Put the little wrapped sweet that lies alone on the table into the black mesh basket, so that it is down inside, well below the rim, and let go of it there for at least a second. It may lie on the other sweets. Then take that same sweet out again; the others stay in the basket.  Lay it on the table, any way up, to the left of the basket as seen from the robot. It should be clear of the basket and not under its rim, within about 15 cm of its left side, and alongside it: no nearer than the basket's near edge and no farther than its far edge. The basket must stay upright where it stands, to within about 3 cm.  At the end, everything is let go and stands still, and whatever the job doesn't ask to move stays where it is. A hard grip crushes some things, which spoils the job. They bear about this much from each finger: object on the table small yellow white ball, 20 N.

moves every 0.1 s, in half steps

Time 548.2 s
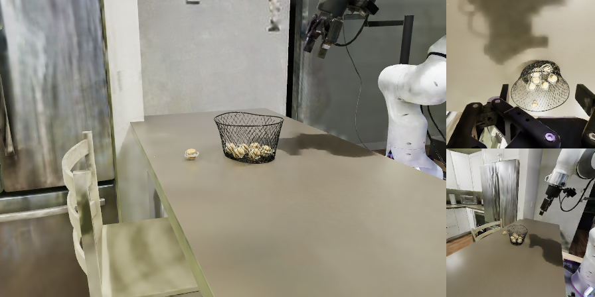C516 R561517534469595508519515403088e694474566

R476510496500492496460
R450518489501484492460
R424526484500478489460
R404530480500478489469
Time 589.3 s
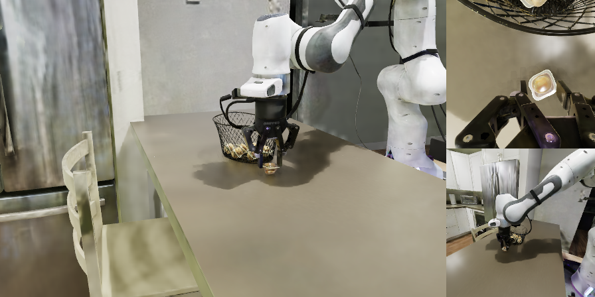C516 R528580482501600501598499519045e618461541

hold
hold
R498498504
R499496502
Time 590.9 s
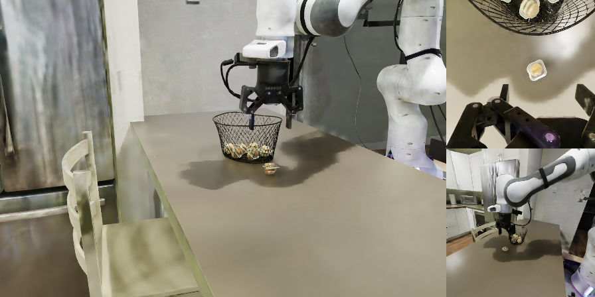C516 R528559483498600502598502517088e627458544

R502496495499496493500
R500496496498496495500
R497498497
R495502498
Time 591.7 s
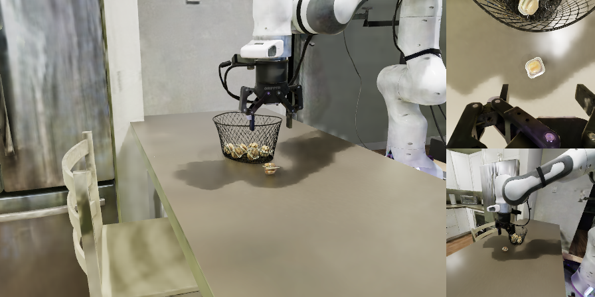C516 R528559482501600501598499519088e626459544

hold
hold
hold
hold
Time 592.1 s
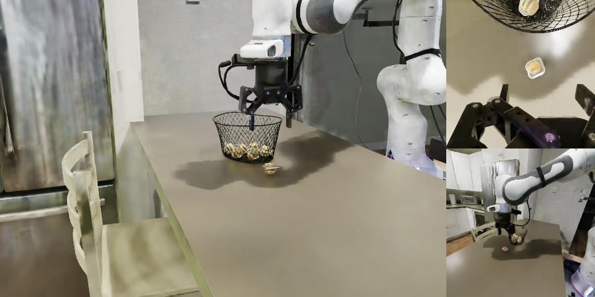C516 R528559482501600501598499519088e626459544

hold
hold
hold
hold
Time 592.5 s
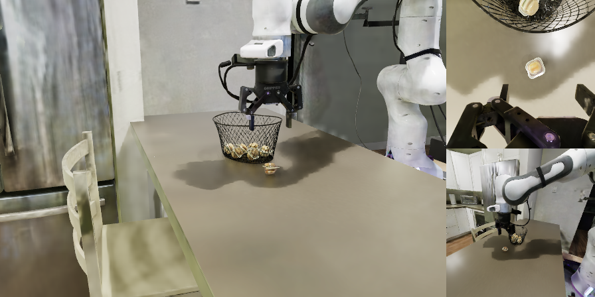C516 R528559482501600501598499519088e626459544

hold
hold
hold
hold
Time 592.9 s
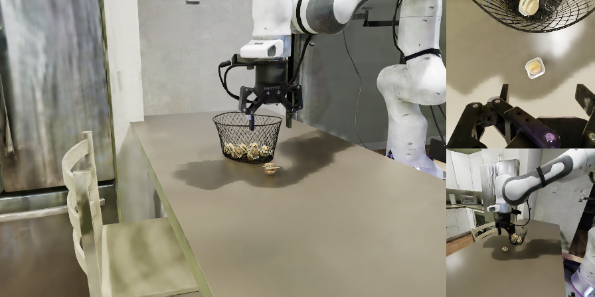C516 R528559482501600501598499519088e626459544

done
